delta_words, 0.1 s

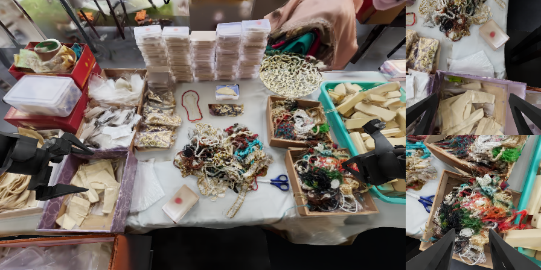R 402 468 178, -9 91 39, 95 -4 31, 43. L -296 426 147, 56 82 9, 14 0 -99, 93. Base. Camera 648, -1 87 50, 100 1 0

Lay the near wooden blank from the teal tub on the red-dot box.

R right 12 down 4 near 5 tipaway 1 ccw 9 tipright 3 open 13 L right 0 tipaway 0 open 2 B500500500
